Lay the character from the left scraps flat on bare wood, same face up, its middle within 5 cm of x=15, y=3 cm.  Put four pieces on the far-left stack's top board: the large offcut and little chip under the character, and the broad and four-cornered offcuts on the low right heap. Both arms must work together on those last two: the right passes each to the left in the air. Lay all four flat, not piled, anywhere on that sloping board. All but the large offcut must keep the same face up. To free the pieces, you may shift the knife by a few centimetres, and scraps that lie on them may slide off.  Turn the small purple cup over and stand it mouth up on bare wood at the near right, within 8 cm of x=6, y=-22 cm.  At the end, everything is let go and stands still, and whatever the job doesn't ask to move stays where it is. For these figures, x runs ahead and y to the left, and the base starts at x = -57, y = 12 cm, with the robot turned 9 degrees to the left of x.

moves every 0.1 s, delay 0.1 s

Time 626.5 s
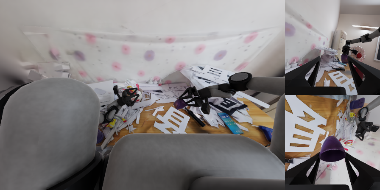C545 R560595325432572514429431512067e615517253 L492585340584453526517477404078e416555271

R530511483502502489490
R530510483502502489490
R530510483503502489490
R530510483502502489490
R530510483502502489490
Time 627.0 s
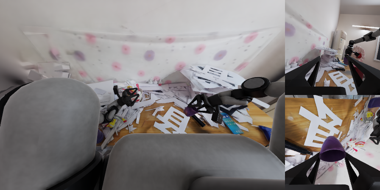C545 R575601316449584519417446512067e614510244 L492585340584453526517477404078e416555271

R530510484503501488490
R530510482502501488490
R530510483502502489490
R530510483502502489490
R530510482502502489490
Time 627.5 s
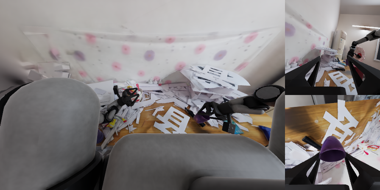C545 R590606308467591523408463512067e611505237 L492585340584453526517477404078e416555271

R529510482502502489490
R529511481502502488490
R530512482502502488490
R529516482502502487490
R528519482502502487490
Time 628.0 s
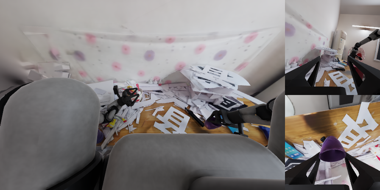C545 R605611301486595529403482513067e609502232 L492585340584453526517477404078e416555271

R523524483501502490490
R520528486500502492490
R515532489499501495490
R508535491
R502529495
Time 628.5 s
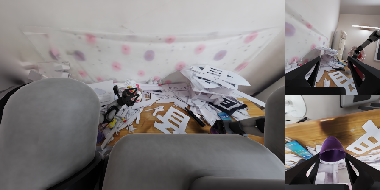C545 R615623295500595531401495515067e610505233 L492585340584453526517477404078e416555271

R500523496
R500516498
R500514497
R500509497
R500505497
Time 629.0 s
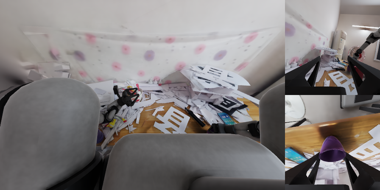C545 R614632295499595531401494515067e612510238 L492585340584453526517477404078e416555271

R502502497500500500519
R502502497500500500519
R501502497499500500515
R500502497
R500501498
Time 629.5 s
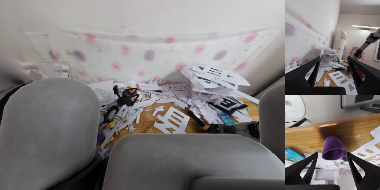C545 R615632295500595531401495515084e613510238 L492585340584453526517477404078e416555271

R500501498
hold
R500492499
R500482500
R502473501
R501469504
